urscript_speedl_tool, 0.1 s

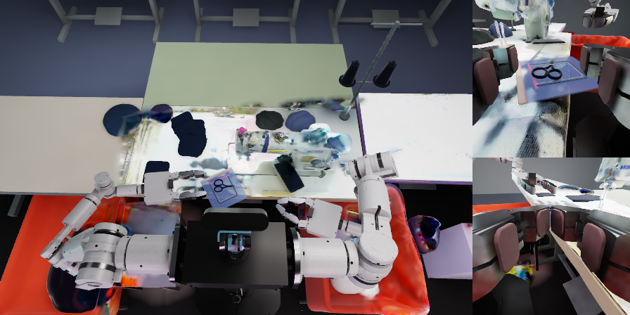R 186 1291 414, -91 17 38, 38 0 92, 17. L -176 1316 530, 98 14 15, 15 0 -99, 101. Camera 1393, -1 89 46, 100 1 0

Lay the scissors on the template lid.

speedl(in_tool([0.000, 0.000, 0.000, 0.00, 0.00, 0.00]), a=5) # right
rq_move(212) # right
speedl(in_tool([0.017, -0.011, -0.014, -0.03, 0.01, 0.04]), a=5) # left
rq_move(1) # left
